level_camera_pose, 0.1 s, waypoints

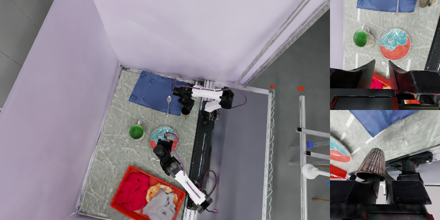R 175 1337 393, 2 98 -19, 73 12 67, 14. L -25 1200 118, -14 71 68, 96 26 -7, 42. Camera 1460, 0 96 28, 100 0 0
R544834348502598481573512567014 L494800279486571568596526493042

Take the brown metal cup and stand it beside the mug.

R533830339502598480573512568000 L494800279485571569596527493043
